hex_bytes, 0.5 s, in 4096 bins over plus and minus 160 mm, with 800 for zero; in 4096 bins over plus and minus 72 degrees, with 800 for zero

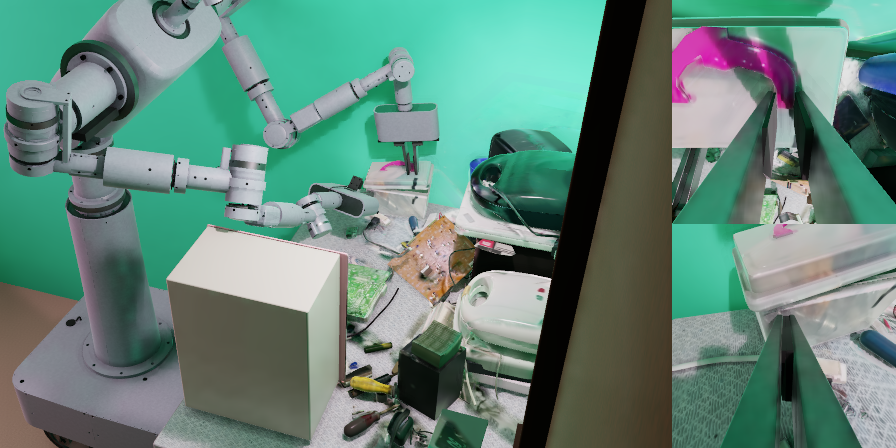R 85 1228 1799, 49 46 74, 83 -1 -55, 0. L 198 1159 1834, 16 99 -4, 96 -16 -22, 13. Camera 1293, 0 59 81, 100 0 0

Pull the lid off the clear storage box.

8168268047FC7FE809FFF7E082E7438957F580EEE1
